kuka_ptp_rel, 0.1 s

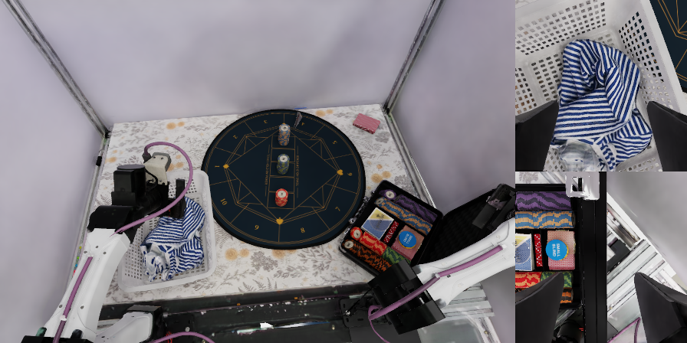R joints -73 66 83 -71 -19 -23, 113 -528 274, 47 -43 -77, -69 -73 -1, 70. L joints -9 67 58 -37 7 4, 306 245 185, 67 -22 -71, -28 -96 3, 88. Camera -101 15 930, 54 -3 -84, -9 -100 -2

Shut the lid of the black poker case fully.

R: PTP_REL {A1 0.29, A2 -1.21, A3 -3.51, A4 2.35, A5 0.19, A6 0.23}
R: GRIP(66.4)
L: GRIP(88.0)
